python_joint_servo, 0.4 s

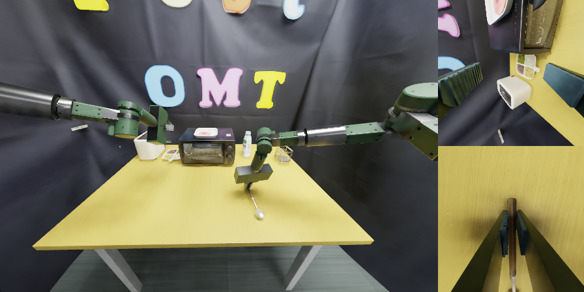R joints 20 78 -21 -87 93 67 66, 601 -142 28, 32 5 -94, 17 -99 0, 11. L joints -53 63 40 -110 -72 52 1, 732 261 271, 82 -1 -57, -57 0 -82, 86. Torso joints 485. Base. Camera 129 1 491, 90 0 -44, 0 -100 0
right.servo_j([0.355, 1.369, -0.361, -1.527, 1.628, 1.166, 1.150])
right.gripper.move(0.011)
left.servo_j([-0.925, 1.096, 0.696, -1.912, -1.254, 0.912, 0.017])
left.gripper.move(0.086)
torso.move(0.485)
base.move(0.000, 0.000, 0.000)

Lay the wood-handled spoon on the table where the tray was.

right.servo_j([0.345, 1.372, -0.368, -1.529, 1.616, 1.156, 1.158])
right.gripper.move(0.000)
left.gripper.move(0.085)
